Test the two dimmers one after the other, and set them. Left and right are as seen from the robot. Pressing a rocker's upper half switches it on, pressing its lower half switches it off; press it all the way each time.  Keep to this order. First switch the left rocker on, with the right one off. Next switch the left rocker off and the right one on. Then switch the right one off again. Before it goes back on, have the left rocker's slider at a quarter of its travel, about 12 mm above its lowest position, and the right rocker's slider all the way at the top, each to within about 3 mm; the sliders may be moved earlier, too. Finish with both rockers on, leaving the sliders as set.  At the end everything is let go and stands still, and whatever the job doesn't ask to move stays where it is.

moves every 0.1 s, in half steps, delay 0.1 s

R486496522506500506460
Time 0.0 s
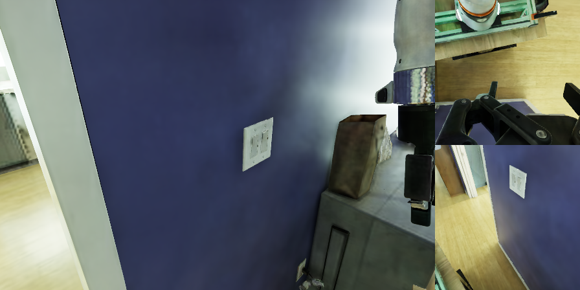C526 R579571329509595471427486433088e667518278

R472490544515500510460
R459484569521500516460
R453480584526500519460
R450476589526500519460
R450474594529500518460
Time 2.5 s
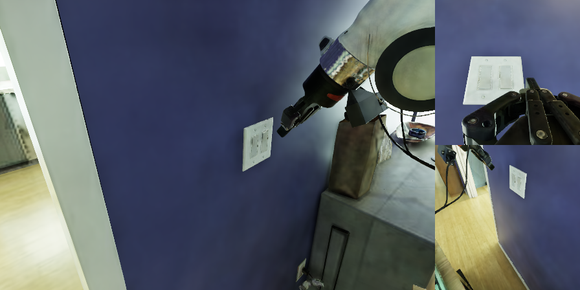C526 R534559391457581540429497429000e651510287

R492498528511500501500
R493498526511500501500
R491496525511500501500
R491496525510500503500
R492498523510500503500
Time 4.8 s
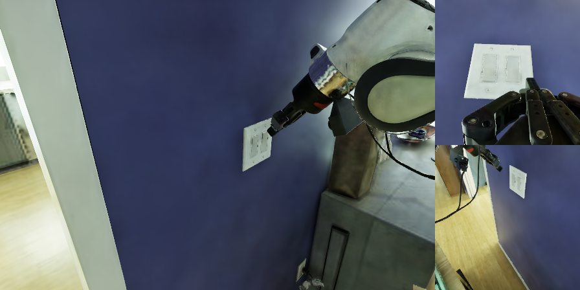C526 R530564399455577545429501429000e646508290

R476564550
R473542542
R472526535
R473508526
R473496522
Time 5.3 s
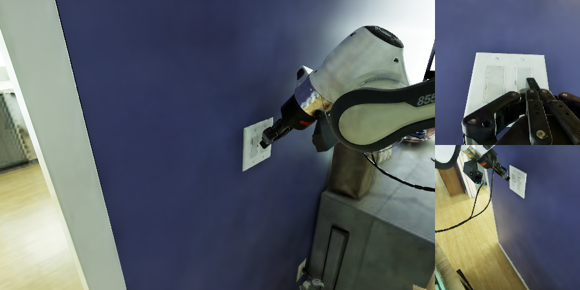C526 R527575406456577546429502429000e638506297

R475492518
R475492516
R476494515
R477494513
R477494513
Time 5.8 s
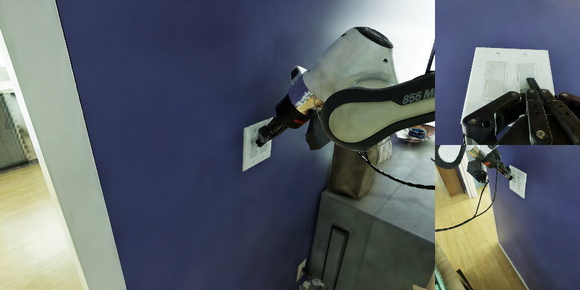C526 R525575409456577546429502429000e636506299

R477494513495500504500
R477494513495500504500
R475496514
R473496517
R469496520
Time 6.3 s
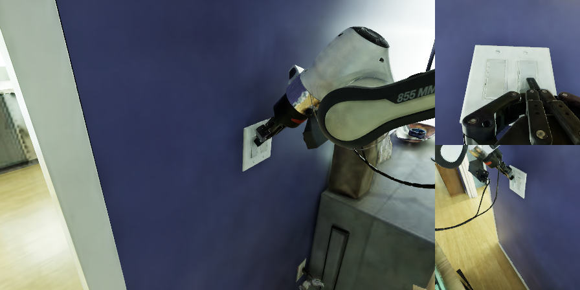C526 R524575410456577546429502430000e635506300

R487496502
R503494486
R520500475
R536504462
R535502464
R532510478
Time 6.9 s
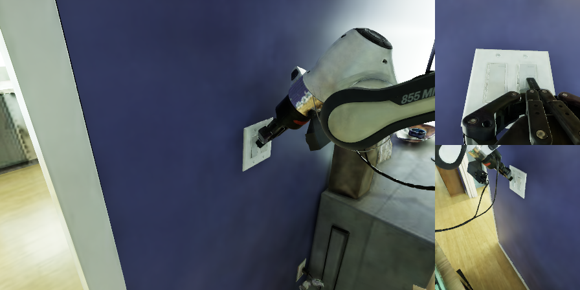C526 R527576408456578545429501430000e636506299

R525516495
R518522505
R508520511
R496514512
R489512512
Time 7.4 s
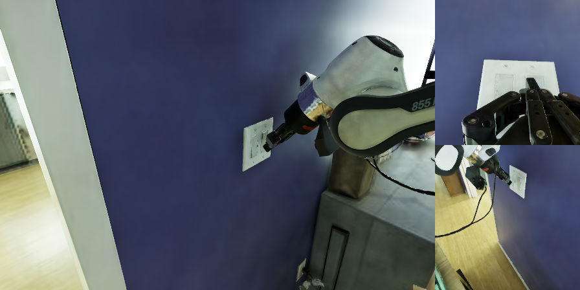C526 R531579409456577546429502430000e638506298

R485508508
R480504508
R477500508
R478496507
R477494508
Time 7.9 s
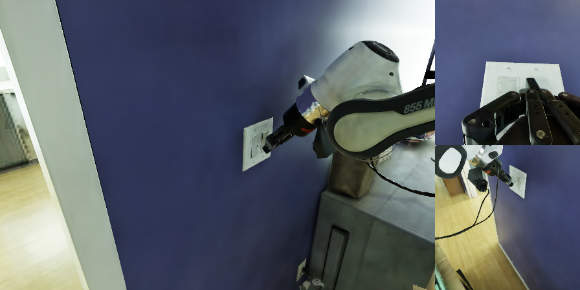C526 R530580411456577546429502430000e637506299

R476494510
R478496507
R479496505
R483496502
R484496501
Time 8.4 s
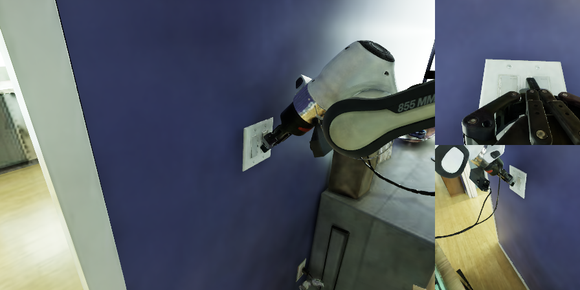C526 R529580412456577546429502430000e635506301

R486494501
R486494501
R488496501
R491498500
R496500500
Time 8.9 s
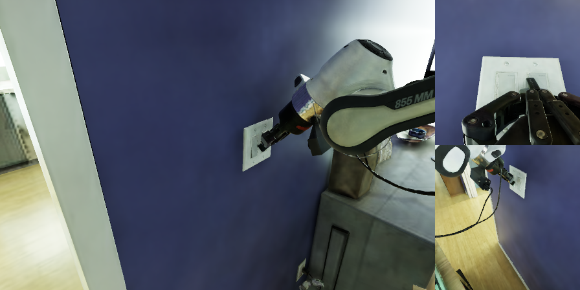C526 R527580412455577545429499429000e635506302

hold
hold
R496500503
R494500506
R494504506
R494508506
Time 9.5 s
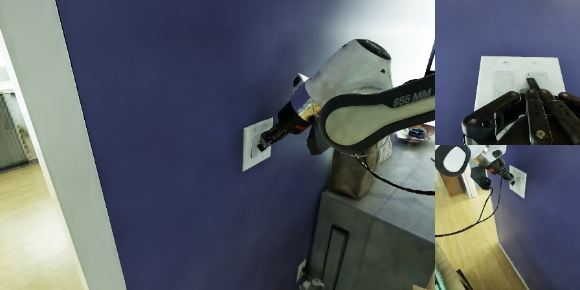C526 R527580412455577544429499429000e635506302

R494510506
R494512506
R494508506
R494504506
R494502506
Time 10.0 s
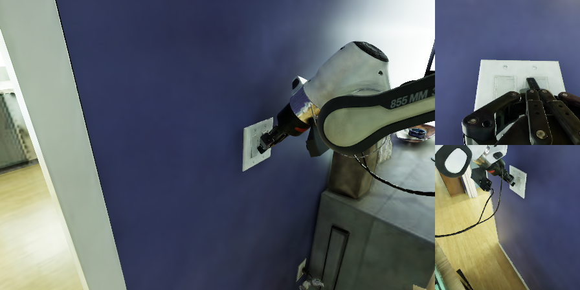C526 R527582412455578544429499429000e634506303

R494500506
R494500506
R494500506
R494500506
R494500506
R494500506
R494500506
R494500506
R494500506
R494500506
R494502506
R494506506
R494504506
R494504506
R506500494
R518498483
R522500471
R528502460
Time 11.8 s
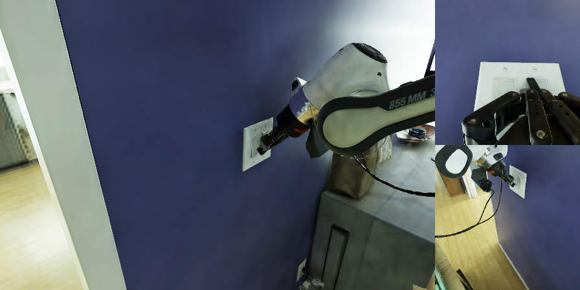C526 R527582412456578543429499429000e634506303

R515506458
R499510459
R487510473
R479510489
R483508502
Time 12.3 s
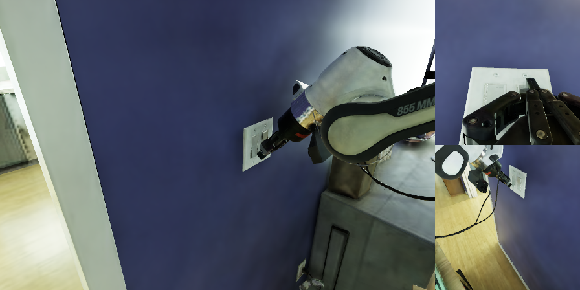C526 R526584407455578542431499428000e635506301

R485508510502506501500
R488504514502506501500
R488500514502506501500
R489500512504506502500
R489498512502506501500
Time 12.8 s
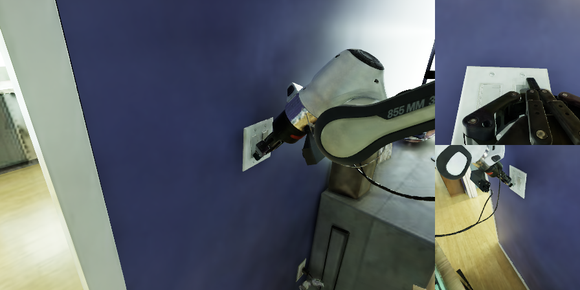C526 R524585408455578543431499428000e633506303

R489498512502506501500
R488498514503506504500
R484498517503506504500
R481498519504506502500
R479498523504506502500
R475498525504506502500
R493498510504506502500
R509498491504506502500
R531490485
R551480477
